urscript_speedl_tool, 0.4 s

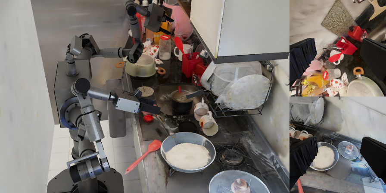R 33 768 1052, 92 37 14, 25 -28 -93, 72. L 148 791 1898, 78 57 26, -24 66 -71, 72. Camera 1196, 0 56 83, 100 0 0

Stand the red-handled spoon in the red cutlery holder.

speedl(in_tool([0.000, 0.000, 0.000, 0.00, 0.00, 0.00]), a=5) # right
rq_move(0) # right
speedl(in_tool([0.063, 0.340, 0.264, -0.65, -0.42, 1.67]), a=5) # left
rq_move(2) # left
